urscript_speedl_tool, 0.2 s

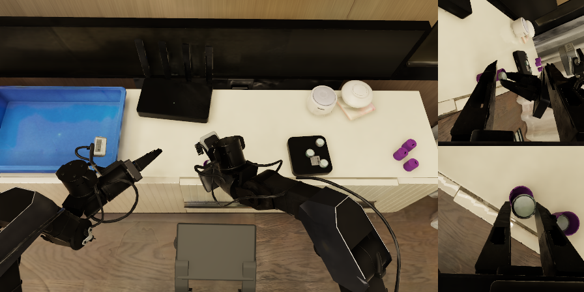R -2 791 332, -33 76 56, 86 -1 51, 20. L -138 708 326, 71 13 69, 42 -86 -27, 41. Camera 854, 2 90 44, 100 -2 0

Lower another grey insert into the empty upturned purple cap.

speedl(in_tool([-0.007, 0.002, 0.007, 0.00, 0.00, 0.00]), a=5) # right
rq_move(223) # right
speedl(in_tool([-0.002, 0.001, 0.001, 0.00, 0.00, 0.00]), a=5) # left
rq_move(150) # left
